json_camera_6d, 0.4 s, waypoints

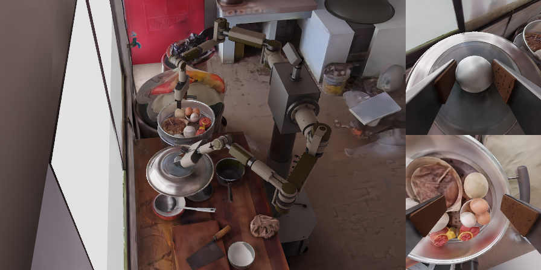R -131 -206 2466, -5 64 76, 34 -71 62, 84. L -119 126 1995, -63 29 72, 45 -63 64, 50. Camera 1932, 0 -72 -70
{"right": {"position": [-0.131, -0.206, 2.466], "rotation": [-0.938, -0.294, 0.185, 0.344, -0.707, 0.619], "gripper": 0.084}, "left": {"position": [-0.119, 0.126, 1.995], "rotation": [-0.634, -0.726, -0.268, 0.446, -0.625, 0.640], "gripper": 0.050}}

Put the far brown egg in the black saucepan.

{"right": {"position": [-0.099, -0.204, 2.490], "rotation": [-0.931, -0.258, 0.257, 0.365, -0.652, 0.664], "gripper": 0.084}, "left": {"position": [-0.120, 0.127, 1.995], "rotation": [-0.633, -0.726, -0.267, 0.447, -0.625, 0.641], "gripper": 0.007}}
